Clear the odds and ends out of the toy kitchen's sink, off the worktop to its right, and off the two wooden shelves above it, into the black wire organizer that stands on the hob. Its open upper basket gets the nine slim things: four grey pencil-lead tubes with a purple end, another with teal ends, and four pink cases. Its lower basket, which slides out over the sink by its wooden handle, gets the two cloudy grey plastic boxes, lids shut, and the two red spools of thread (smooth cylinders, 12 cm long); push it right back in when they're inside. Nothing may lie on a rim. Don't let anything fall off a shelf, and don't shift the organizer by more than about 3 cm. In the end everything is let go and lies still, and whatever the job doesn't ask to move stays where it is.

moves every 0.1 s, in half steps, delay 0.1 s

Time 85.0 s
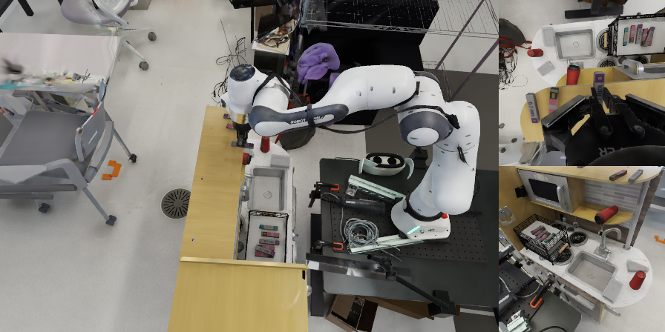C560 R502752416500600501485501401018e619669391

R622538344498512501490
R606554347498514501490
R588576356498514501490
R572592365498514501490
R555606379498514501490
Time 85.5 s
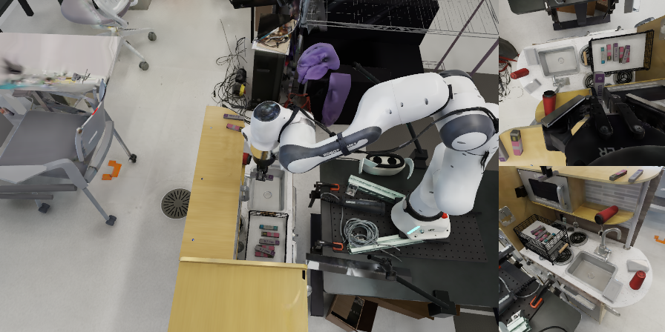C560 R518761388501600500478500402017e632660382

R544616389498514501490
R534626404501512502490
R525638416501512502490
R516648430501512502490
R511654437500512500490
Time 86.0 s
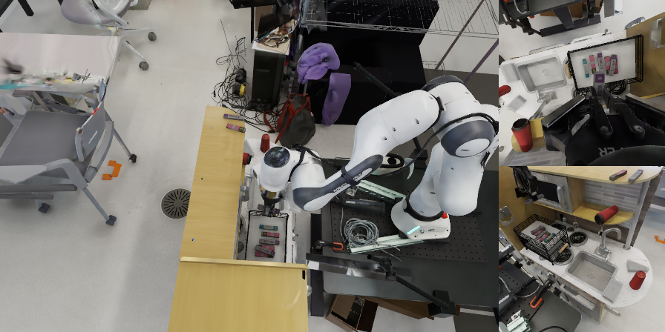C560 R524784367500600500471500404017e628662378

R507656446502510499490
R503658451502508499490
R499648457
R498636462
R494614476
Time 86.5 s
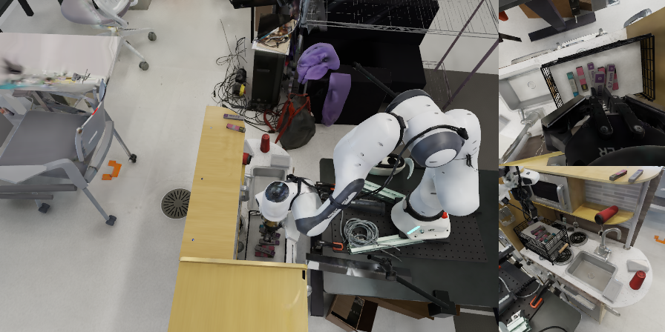C560 R526813356500600499466499406017e614672376

R490596485
R488570495
R488552500
R490530503
R491512505
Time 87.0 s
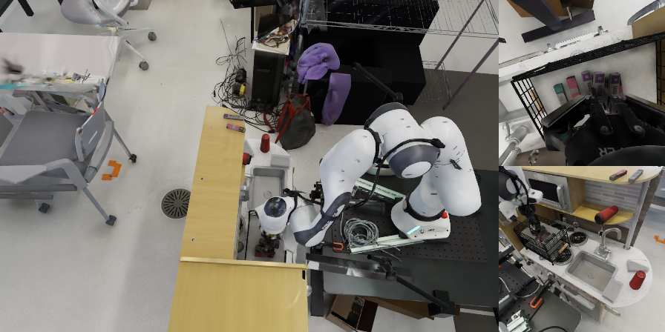C560 R526830353501600499465499406017e604681375

R493502504
R495496503
R497496504
R499498503
hold
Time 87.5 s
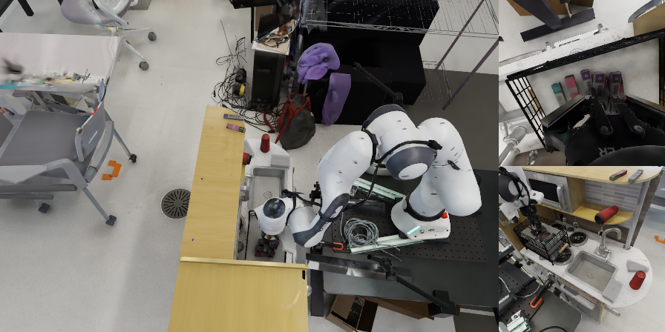C560 R525831353500600499465499406017e603682374

hold
hold
hold
hold
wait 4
R501496502500500500514
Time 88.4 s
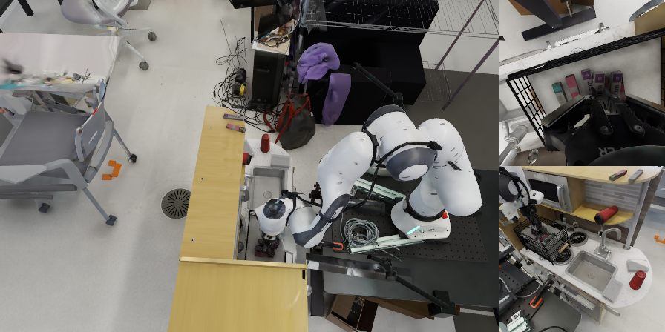C560 R525831353500600500465500406017e603682374

R501496502500500500510
R501482502500500500510
R501468502
R500436513
R505408527
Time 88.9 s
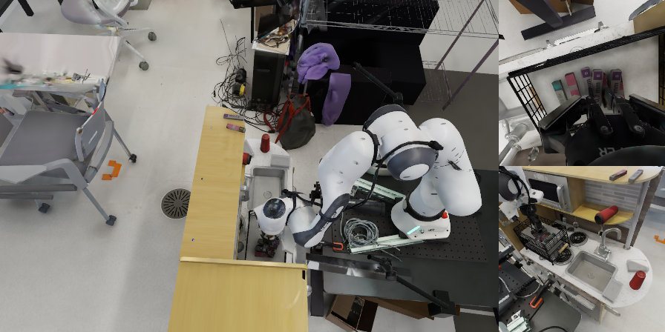C560 R524829354499600500465500406027e604681374

R509378550
R514356568
R519344581494498494500
R522342586494496494500
R520348591494496494500
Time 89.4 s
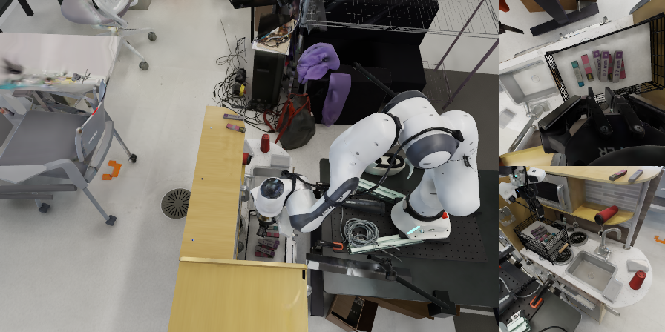C560 R520807365498600503463502407027e614671377

R519356592494494494500
R511366596493494495500
R502374599493494495500
R492382607494494497500
R484390613494494497500
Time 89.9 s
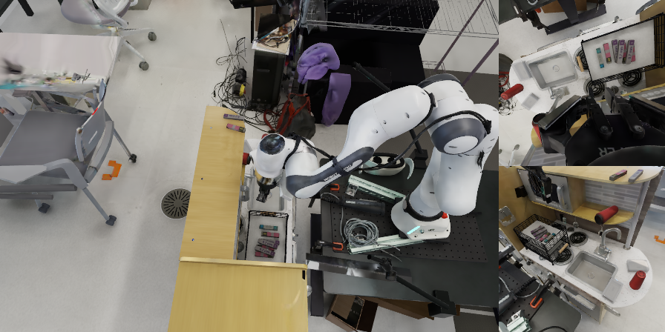C560 R520780386499600503463502407027e628662381

R475402621494492497500
R466410626491492496500
R453422631491492496500
R443434634491494496500
R427450633491492496500
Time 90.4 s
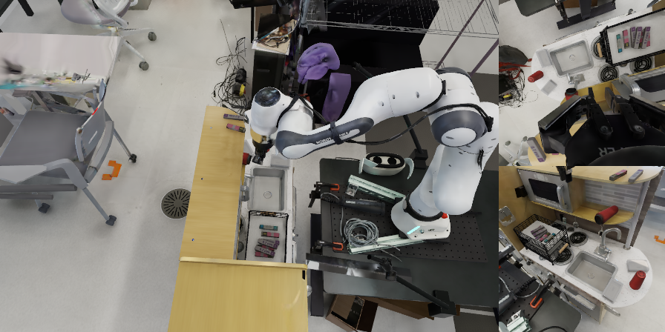C560 R515759411499600504464504407027e630662386

R413462634489492497500
R405474622489492497500
R399482616489492497500
R404494596489494497500
R412504580489494497500
